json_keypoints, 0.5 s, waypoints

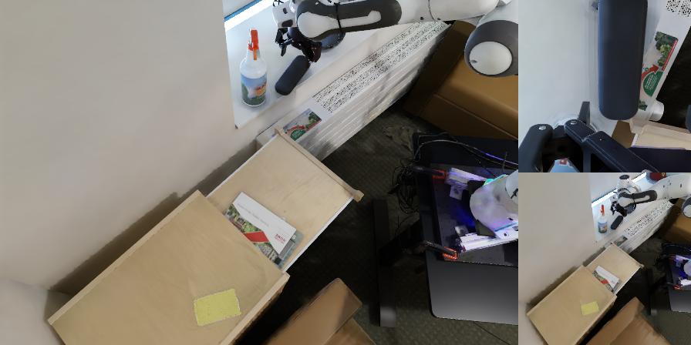R 616 -423 171, 3 2 -100, -88 47 -2, 90. Camera 666 414 1050, 3 -43 -90, -100 -9 1
{"arm": {"points": [612.6, -425.3, 290.6, 664.5, -448.7, 171.6, 567.9, -397.2, 169.7]}}

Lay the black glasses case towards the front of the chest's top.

{"arm": {"points": [617.1, -453.2, 287.0, 666.5, -477.8, 167.1, 567.9, -429.2, 166.8]}}
